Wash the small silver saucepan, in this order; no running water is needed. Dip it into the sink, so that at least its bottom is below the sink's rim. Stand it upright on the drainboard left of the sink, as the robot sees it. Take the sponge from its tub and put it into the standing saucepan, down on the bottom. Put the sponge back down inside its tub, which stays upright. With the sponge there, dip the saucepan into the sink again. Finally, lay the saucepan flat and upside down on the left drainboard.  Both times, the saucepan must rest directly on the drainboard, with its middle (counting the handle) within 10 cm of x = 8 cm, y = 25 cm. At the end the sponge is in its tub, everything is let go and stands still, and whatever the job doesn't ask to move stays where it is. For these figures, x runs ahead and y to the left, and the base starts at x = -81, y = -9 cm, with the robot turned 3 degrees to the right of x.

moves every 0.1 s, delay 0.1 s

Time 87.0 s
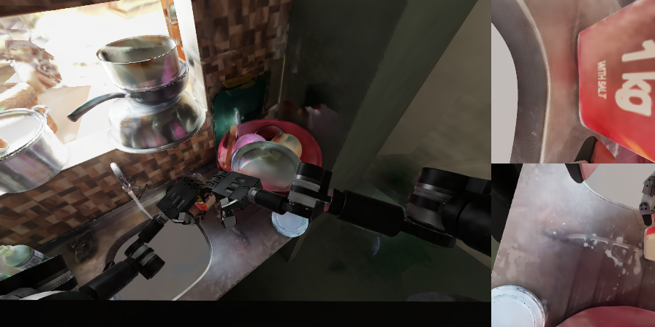C549 R479679341423554466502556583112e601620302 L450712370597523492495487401046e382656268 E500548

R498503504
R498504503
R498504503
R498503503
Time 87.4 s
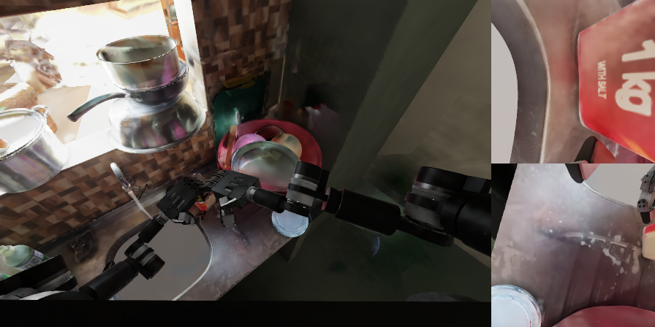C549 R478680343423554466502556583112e599620302 L450712370597523492495487401046e382656268 E500548

R499502502
R499502501
R499503501
R500504500
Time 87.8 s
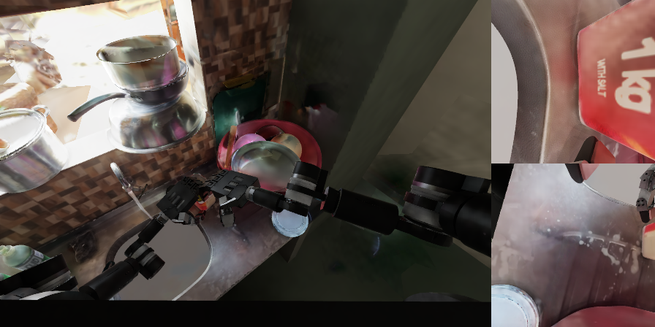C549 R478681343423554466502556583112e599620302 L450712370597523492495487401046e382656268 E500548

R500504500
R500502500
R500502500
R499502500
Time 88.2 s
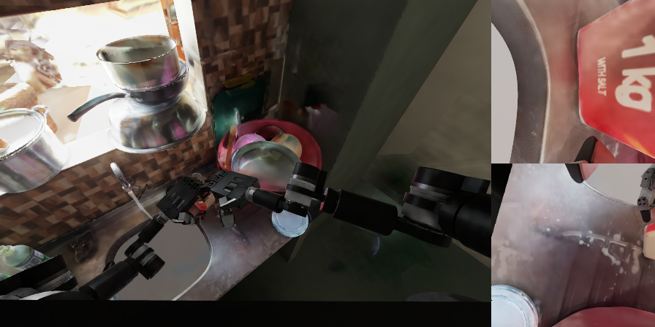C549 R478682343423554466502556583112e598620302 L450712370597523492495487401046e382656268 E500548

R499503501
R500503501
R500503500
R500502500
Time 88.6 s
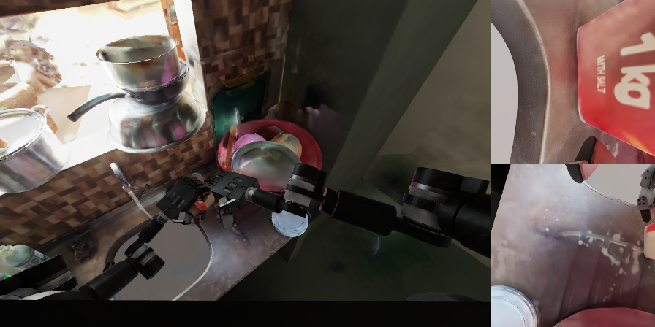C549 R477683344423553466502556583112e598620301 L450712370597523492495487401046e382656268 E500548

R500502500
R500503500
R500503500
R500503500
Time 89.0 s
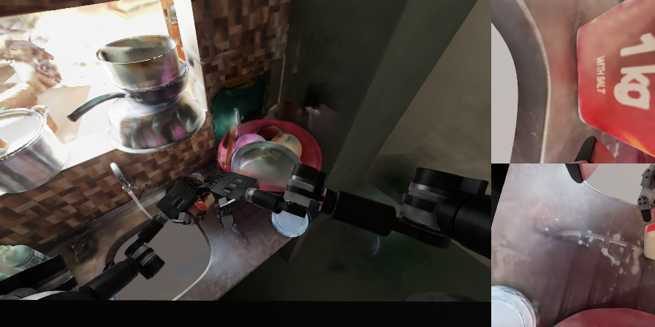C549 R477683344423554466502556583112e598620301 L450712370597523492495487401046e382656268 E500548

R500504501
R500503501
hold
hold
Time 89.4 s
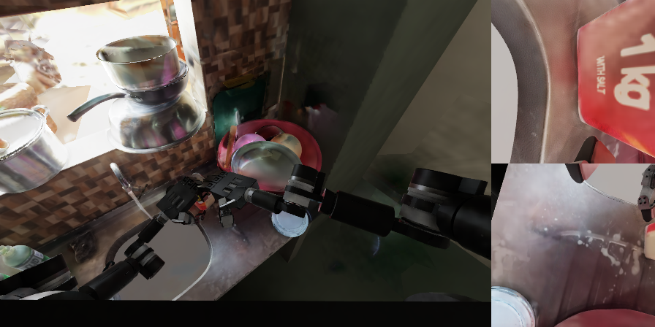C549 R477684344423553465502556583112e597620301 L449712370597523492495487401046e382656268 E500548

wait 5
L498500500500498500500
L496500500500497500500
L495500499
L495500498
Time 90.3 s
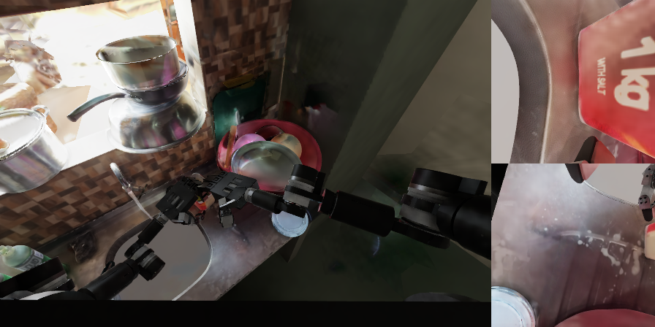C549 R477684344423553465502556583112e597620301 L449712370597523494497487401046e381656266 E500548

L495501497
L496501496
L497496498501499499500
L497491499
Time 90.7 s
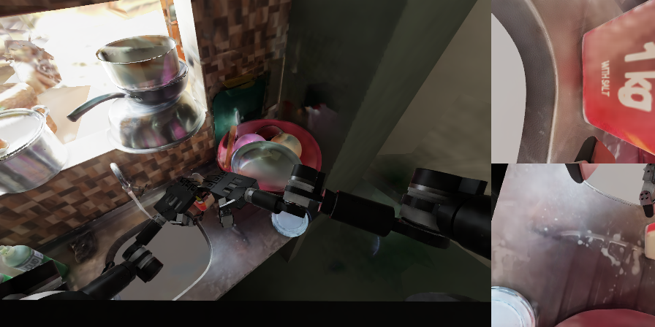C549 R477684344423553465502556583112e597620301 L447711369597523495497488401046e378657265 E500548

L497489499501500499500
R500501501 L496488499502500499500
R499501501 L497487500502500499500
L497487500502500498500e484499497
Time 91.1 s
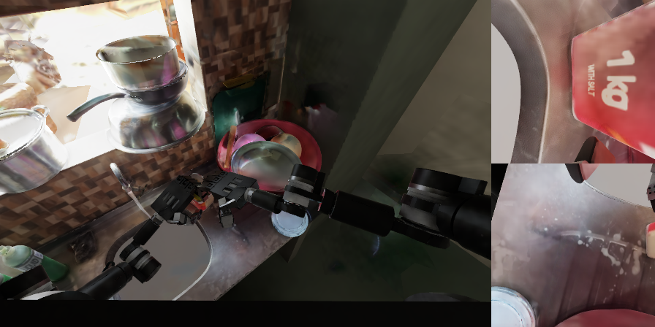C549 R477684344423553465502556583112e597620301 L446706369598521495497490401046e374657263 E500548

L498493500e488499500
R500501501 L499493499
L498490500499500499500
L497492500
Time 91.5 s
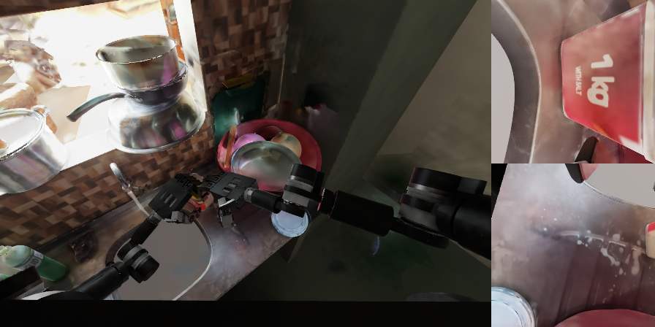C549 R476684344423553465502556583112e597620301 L446702369598519495497491400046e369657262 E500548

R500501500 L498493500498500500500
R499501501 L498492500498500499500
L497491500498499499500
L498494500
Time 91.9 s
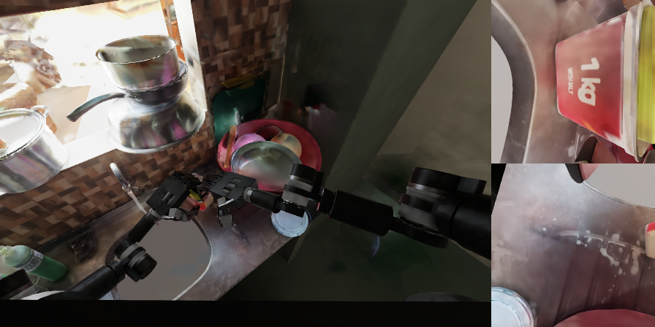C549 R476684345423553465502556583112e596620301 L445698369598518495497488401046e366656260 E500548

L498495499499500499500
L498495499498500499500e489498501
L498495500e488497501
L499495500499501499500
